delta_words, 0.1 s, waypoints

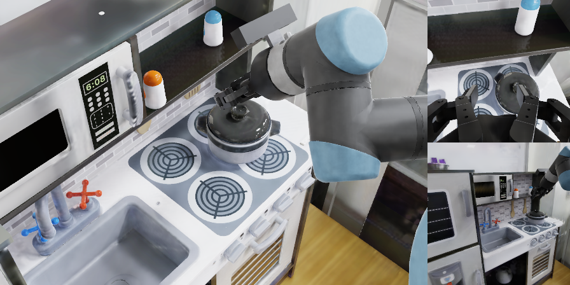R 38 574 634, -42 74 53, 78 0 62, 55. Camera 782, 0 74 67, 100 0 0

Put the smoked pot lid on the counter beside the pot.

R right 24 down 66 away 58 cw 1 open 1
